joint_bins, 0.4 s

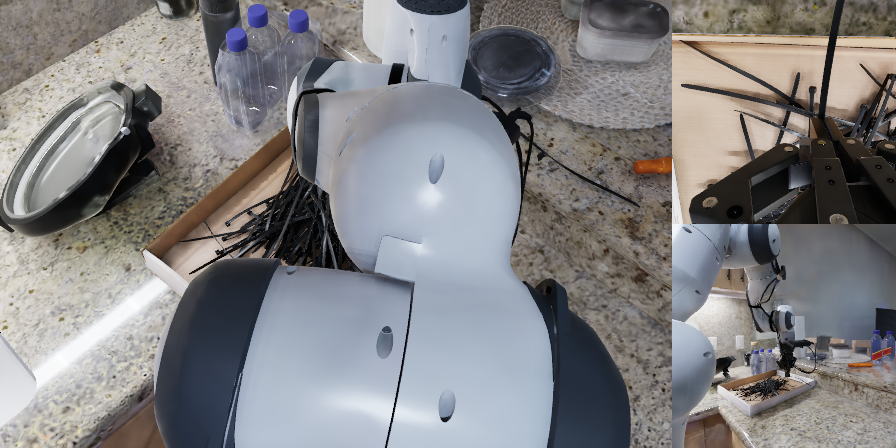R joints 9 27 10 -101 -7 128 -59, 617 206 93, -3 -2 -100, -99 13 3, 4. Camera 98 12 861, 49 28 -82, 50 -86 0

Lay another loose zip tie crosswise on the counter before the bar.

115 123 124 113 129 138 104 1
